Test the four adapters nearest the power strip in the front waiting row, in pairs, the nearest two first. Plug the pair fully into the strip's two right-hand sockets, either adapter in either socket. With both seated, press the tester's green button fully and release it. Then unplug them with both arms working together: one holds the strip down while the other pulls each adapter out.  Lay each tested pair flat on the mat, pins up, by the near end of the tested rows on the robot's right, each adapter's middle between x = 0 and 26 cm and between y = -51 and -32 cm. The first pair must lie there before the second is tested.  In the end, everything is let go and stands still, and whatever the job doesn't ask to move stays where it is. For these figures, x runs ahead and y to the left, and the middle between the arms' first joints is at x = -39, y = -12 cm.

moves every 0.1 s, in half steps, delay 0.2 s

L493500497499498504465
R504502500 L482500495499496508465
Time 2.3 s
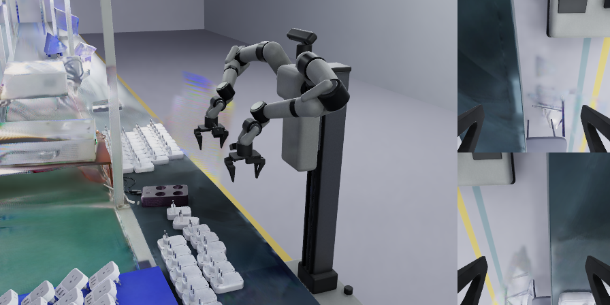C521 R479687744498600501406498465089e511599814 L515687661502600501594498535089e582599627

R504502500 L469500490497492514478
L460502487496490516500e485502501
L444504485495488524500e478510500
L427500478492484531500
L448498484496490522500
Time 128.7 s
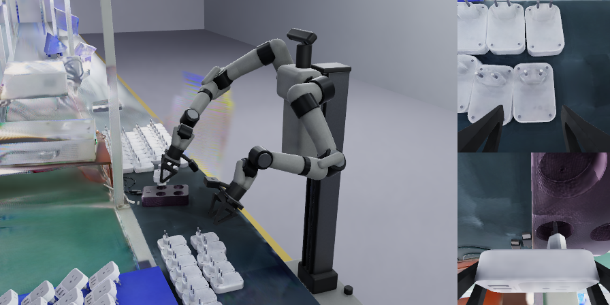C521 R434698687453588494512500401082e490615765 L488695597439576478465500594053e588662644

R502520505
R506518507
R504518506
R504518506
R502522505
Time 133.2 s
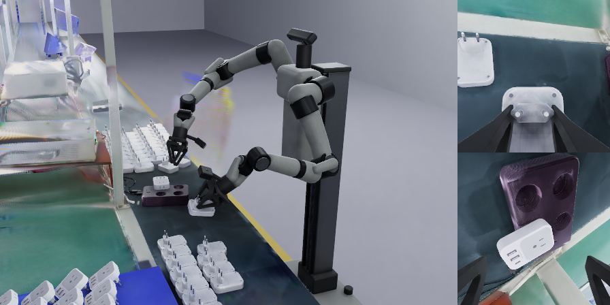C521 R446685692484587454498453412089e494610788 L474689615419559500478471593034e585669652

R515476516480504484500 L493474551513508522490
R528466511473502477500 L491466558515510527490
R518474509480502484500 L492472544512508520490
R512478513482504485500 L494478545513508518490
R523466507476502480500 L492468561516512525490
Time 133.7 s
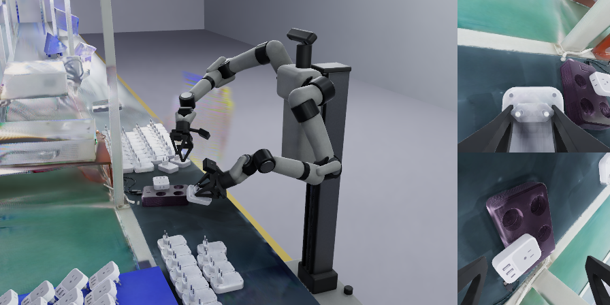C521 R452678694497578438488438422089e496609794 L472684628410542513493456589034e589674659

R518470509479502483500 L491466552512510524490
R515474512480504486500 L495476554513508522490
R524466509474502479500 L492466561517510528490
R517474506482502485500 L493472551514510520490
R513476511482504487500 L496476545513508518490
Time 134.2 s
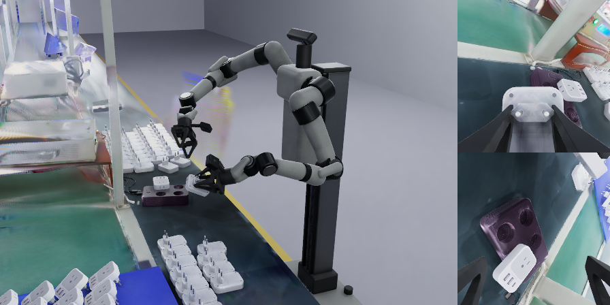C521 R457673695506566425476428435089e498610799 L470678640406523524508446584034e591676664

R522464509474504479500 L493466557516510525490
R517474511480502484500 L493468547511508521490
R513474511482502487500 L498476544512508520490
R521462508475502482500 L495466554516510525490
R518470509479502483500 L493468551515510523490
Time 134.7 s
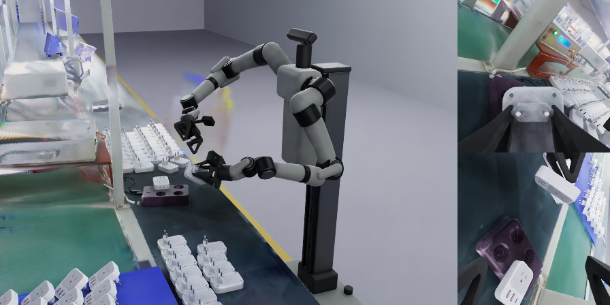C521 R462668697512551415464422449089e501611803 L469674653406505534524439575034e593679671

R515474510480502484500 L496472550513508522490
R520466510475502482500 L495466554515508527490
R512474507483502487500 L496476545513508518490
R508484507490502492500 L496480537513506518490
R507480505490502494500 L496470550516508525490
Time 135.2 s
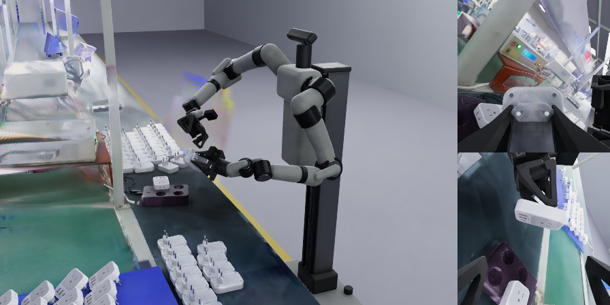C521 R466662699517532407451420464089e502612806 L467667667411482542543436564034e593681676

R507482503491500495500 L496472550516508521490e498502512
R504490501 L496480537511506517490e497502507
R502492501 L495478535511506517490
R502492501 L496476545513508518490
R502492501 L497482520506502511490
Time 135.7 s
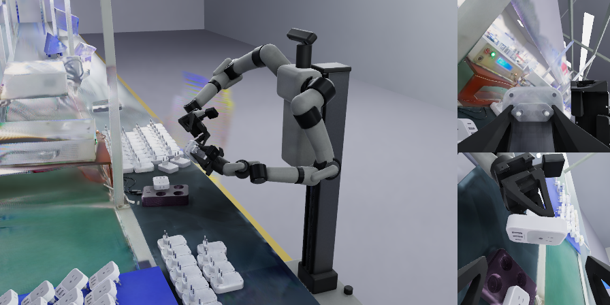C521 R468660700517527405448421469089e503613807 L467663677418464544556437553034e592682680

R502492501 L495488513503500508490
R499494502 L494490517503500508490
R499496502 L494488521503502508490
L495488513502500507490
L496488511
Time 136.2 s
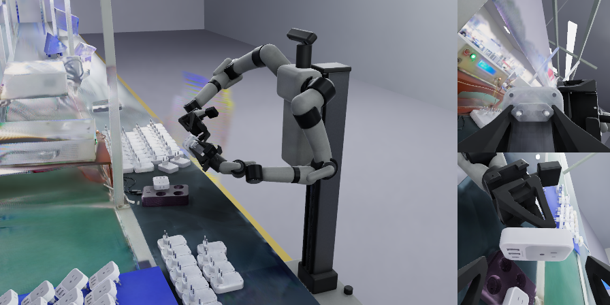C521 R468659700517526405448420469089e503612807 L465661684422456545563438547034e590682683

L496490511502500505490
L498490506
L496492505
L495492507
L493492508
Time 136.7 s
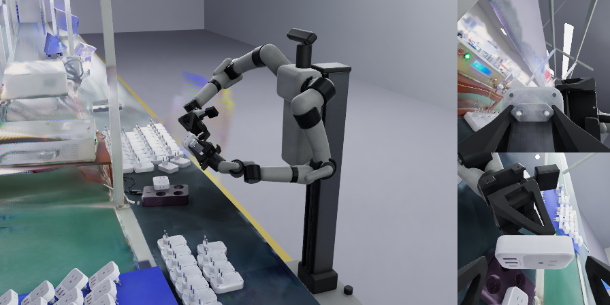C521 R468659700517526405448420469089e503612807 L464660687423453544564438546034e589682685

L495492502
L496490499
L499490497
L499490497
L499490497
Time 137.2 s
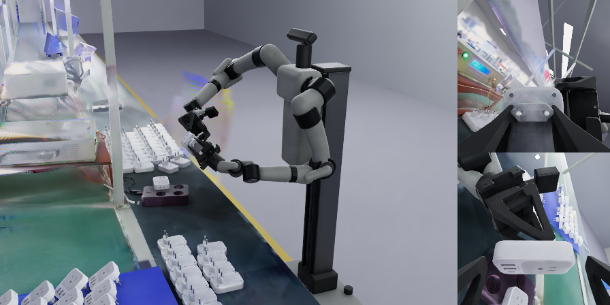C521 R468659700517526405448420469089e503612807 L464660689424453545564438546034e589682685

L499490497
L498492499
L498492499
L500494500
hold
hold
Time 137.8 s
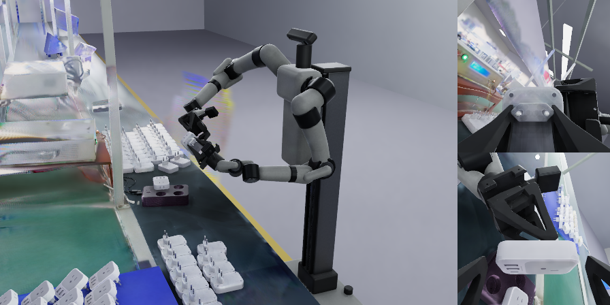C521 R468659700517526405448420469089e503612807 L463660688424452544565439546034e588682685

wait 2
R500500494
R498502489
R496506481
R493510474501500498500
R487518473
R481524476
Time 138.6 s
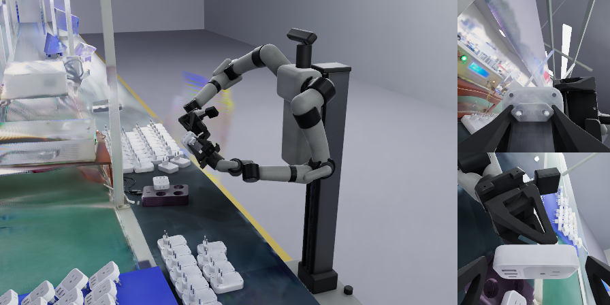C521 R468659698518525405448420469089e503614806 L463659689424452544565439546034e588682685

R483524478
R487524478
R489518485
R493514491
R494510498504502501460
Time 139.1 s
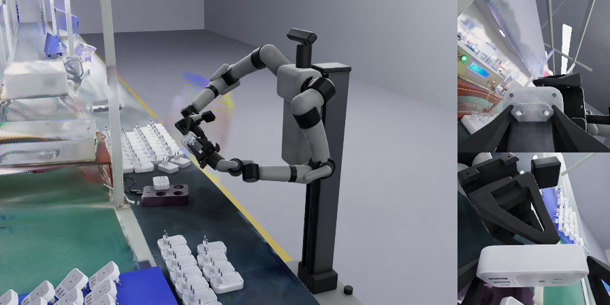C521 R465662692518524405447421470089e500618802 L463659688424452544565439546034e588682685

R494508500504502501460
R494506500502502501460
R494508500502502501460
R494506500502502501460
R494506500
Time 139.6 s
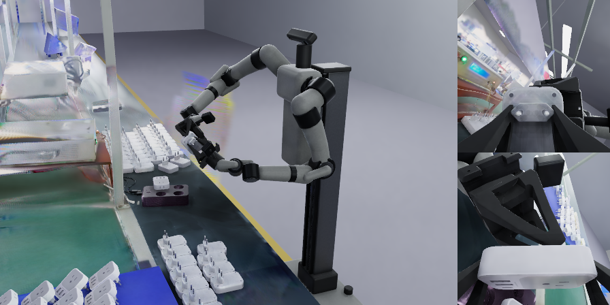C521 R465663692518524405447421469082e500619801 L463659688424452544565440546034e588682685

R494506500
R494506500
R494506500
R493506502 L500500500500502500520
R493506502 L500500500500502500520
R493504502 L500502500500500500519
R504496500
R507496498
R504496500
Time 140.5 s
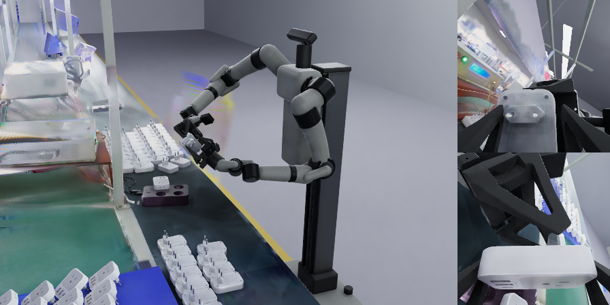C521 R464664692517526405446421469082e500619801 L463659688424452544565440546052e588682685

hold
L501500498
L501500496
R499500502 L512500479
R499500504 L524498464
R493502508505500504490 L526502454494502500460
R489504511508500507490 L522510459488504498460
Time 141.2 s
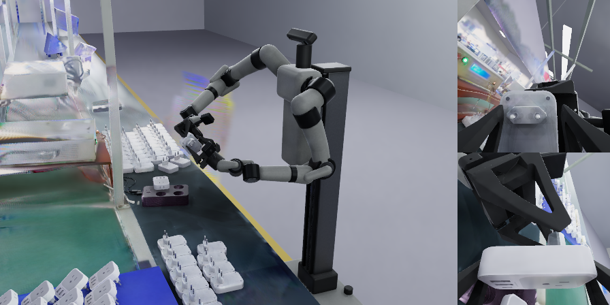C521 R464664692517525405447421469082e500619801 L464658686424452544565440547053e589682684

R486514508518498515490 L504522467476506495460
R484518502526498521490 L490528477468510494481
R484518498531496525490 L477530483462510494500
R491514495533494525490 L477530483462508494500
R494520493533496525490 L476530484462508494500
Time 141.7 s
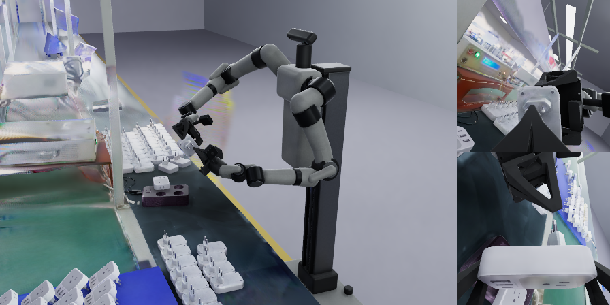C521 R461666693515539409456420459082e499616801 L466663677425463554565446554000e589680675

R495518492531496527490 L476532480461508496500
R493516491531494527490 L476530480461510496500
R493516491531494525490 L475526482463508496500
R494514489531494525490 L474524484463508496500
R495514490529494524490 L477526483464508495500
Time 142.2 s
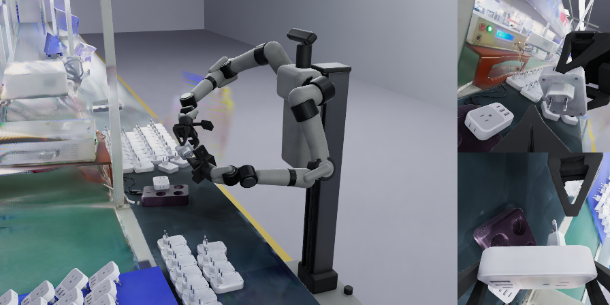C521 R458672693506566425475428435082e498610799 L460672673427488568566462565000e583675662

R495516490529494524490 L476528480462508494500
R493516491531496527490 L474528479461510496500
R494516489531496527490 L474526479461510496500
R494514489531494527490 L476524480463508496500
R494514489531494527490 L477524483465508497500
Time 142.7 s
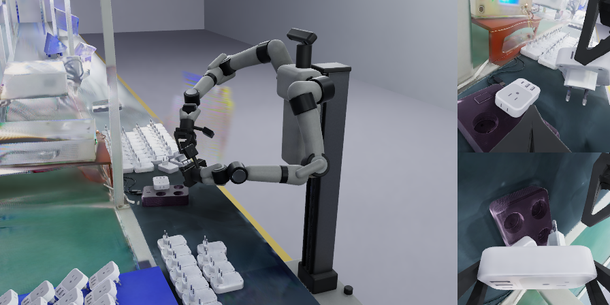C521 R456677692492584446491445417082e496606794 L454681669432515572569480569000e576668652

R494514489531494525490 L477528483465508497500
R494514489531494525490 L480538484471508497500
R491514490531496527490 L484546485477506498500
R488516493531496527490 L490544492488502498500
R485516494531496527490 L495530502
